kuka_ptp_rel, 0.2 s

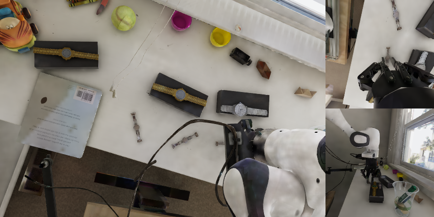R joints 8 -18 -19 -148 -8 132 72, 411 -73 16, 0 0 -100, 97 24 0, 32. Camera 388 282 709, 11 -19 -98, 19 -96 21

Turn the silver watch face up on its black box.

PTP_REL {A1 -0.07, A2 -0.63, A3 0.39, A4 1.75, A5 0.10, A6 -2.47, A7 0.96}
GRIP(53.9)
